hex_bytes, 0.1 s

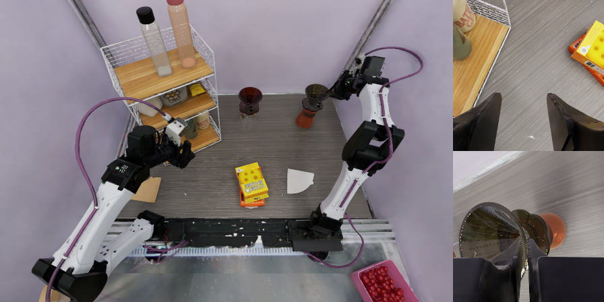R 437 647 658, -12 65 75, 86 45 -24, 7. L -154 606 352, 55 51 66, 77 0 -64, 49. Camera 855, -2 87 49, 100 3 0

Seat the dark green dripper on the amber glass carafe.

7F180C80F800800800FFF8008008008008008006AC
